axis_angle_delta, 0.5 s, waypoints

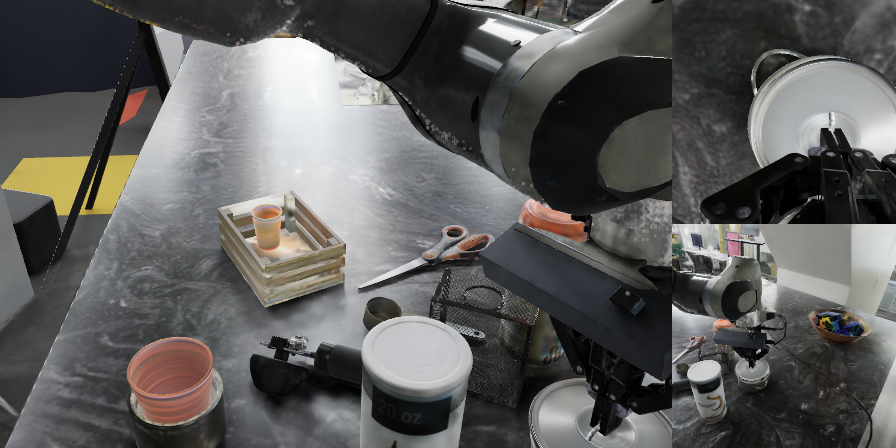R 651 23 87, 2 -5 -100, -35 94 -5, 3. Camera 353 -280 494, 20 83 -52, 97 -23 0

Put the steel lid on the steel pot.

position: 0.1 -0.3 -0.7; rotation: -0.90 -0.39 -0.18 0.3; gripper: 0.0
